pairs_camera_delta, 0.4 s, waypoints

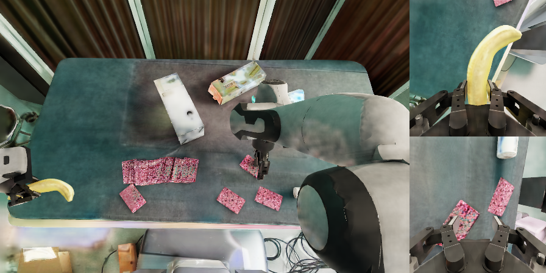R 194 119 849, 0 83 56, 0 56 -83, 60. L -504 150 697, 0 42 91, 34 85 -40, 35. Camera 856, 0 -41 -91

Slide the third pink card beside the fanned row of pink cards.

R: position x=-25 y=+2 z=+15 rotation rx=+0.5 ry=-0.8 rz=-1.7 grip=+1 | L: position x=+0 y=+0 z=+0 rotation rx=+0.1 ry=+0.0 rz=+0.0 grip=-1
